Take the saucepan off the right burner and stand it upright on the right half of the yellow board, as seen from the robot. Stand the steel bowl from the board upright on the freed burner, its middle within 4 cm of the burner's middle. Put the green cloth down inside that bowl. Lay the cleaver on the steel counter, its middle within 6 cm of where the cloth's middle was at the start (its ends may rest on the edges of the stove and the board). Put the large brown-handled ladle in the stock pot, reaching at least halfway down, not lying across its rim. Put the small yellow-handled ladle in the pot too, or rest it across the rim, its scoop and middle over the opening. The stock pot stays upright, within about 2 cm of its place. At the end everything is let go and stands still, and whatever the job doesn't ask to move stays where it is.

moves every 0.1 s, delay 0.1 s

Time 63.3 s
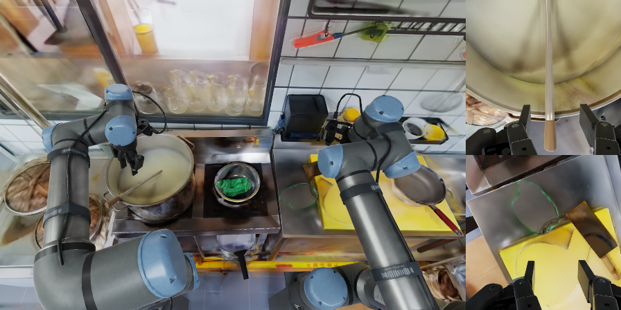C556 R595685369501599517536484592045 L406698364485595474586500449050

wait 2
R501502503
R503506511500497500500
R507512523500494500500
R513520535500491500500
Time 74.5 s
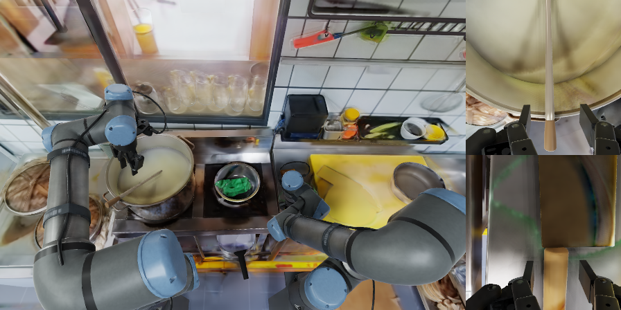C556 R576772358526597504596474513048 L406698364485595474586500449050

hold
hold
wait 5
R500483500
R500466500
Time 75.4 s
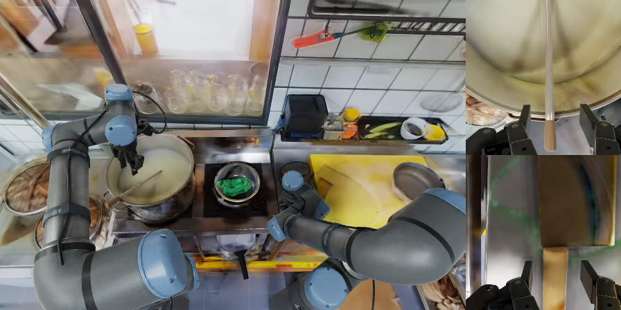C556 R577772357526596504596474513050 L406698364485595474586500449050

R499446502
R499441502
R499437502
R499437501
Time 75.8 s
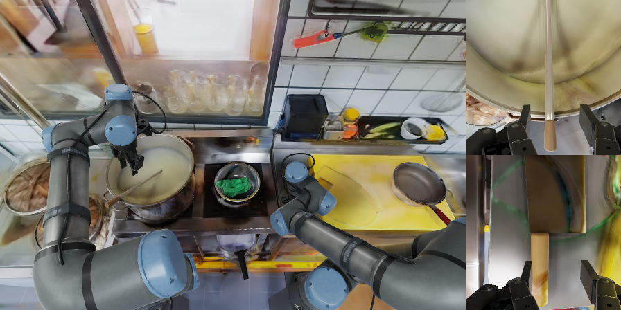C556 R577755357526596503596473513050 L406698364485595474586500449050

R499446501
R499454501
R499475501
R499488501
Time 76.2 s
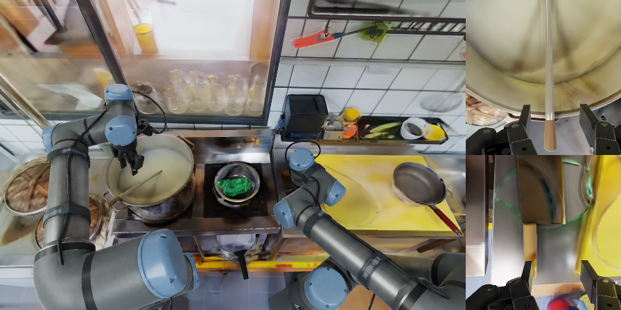C556 R577737357526596503596474513050 L406698364485595474586500449050

hold
hold
hold
hold
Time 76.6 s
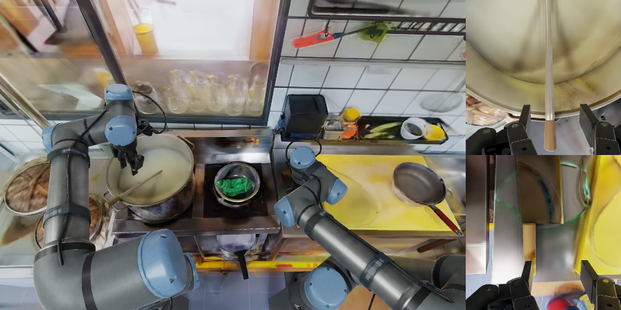C556 R577735358526596504596474513050 L406698364485595474586500449050

hold
hold
hold
hold
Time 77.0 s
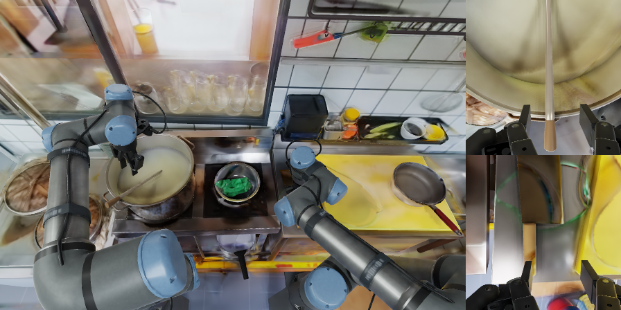C556 R577735358526596504596474513050 L406698364485595474586500449050

hold
hold
hold
hold
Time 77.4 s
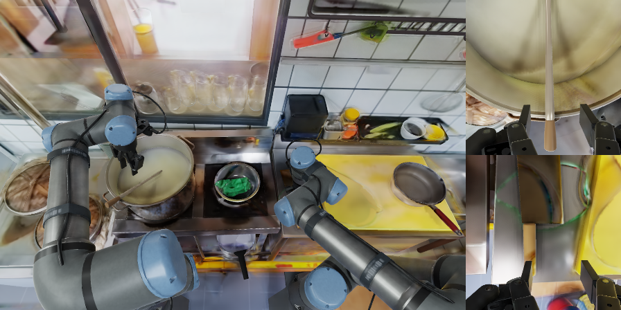C556 R577735358526596504596474513050 L406698364485595474586500449050

done
